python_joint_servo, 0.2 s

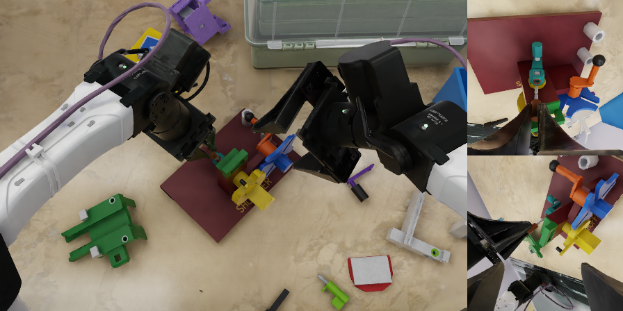R joints 27 81 66 -34 -16 64, 285 -60 199, 40 54 -74, -34 -66 -67, 89. L joints -34 103 85 -56 1 -83, 304 56 131, 20 -16 -97, 74 -63 25, 11. Camera 1 1 849, 38 1 -93, 0 -100 -1
right.servo_j([0.473, 1.406, 1.145, -0.596, -0.276, 1.112])
right.gripper.move(0.089)
left.servo_j([-0.587, 1.797, 1.478, -0.973, 0.024, -1.454])
left.gripper.move(0.011)

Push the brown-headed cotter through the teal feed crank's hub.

right.gripper.move(0.090)
left.servo_j([-0.582, 1.811, 1.467, -0.952, 0.034, -1.451])
left.gripper.move(0.000)
